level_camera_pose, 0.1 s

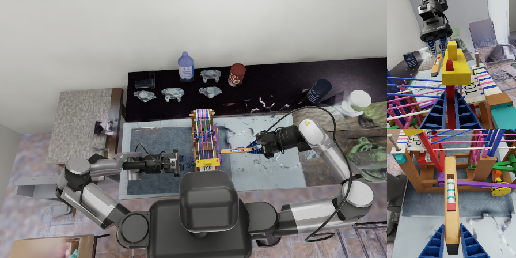R 241 958 300, -70 71 -5, -7 0 100, 20. L -4 949 240, 100 0 6, 6 23 -97, 10. Camera 1133, -2 92 39, 100 2 0
R560740325430571495493500600020 L499737310600500506506523403010

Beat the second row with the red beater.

R560740325430571495493500600000 L499737310600500506506522403000
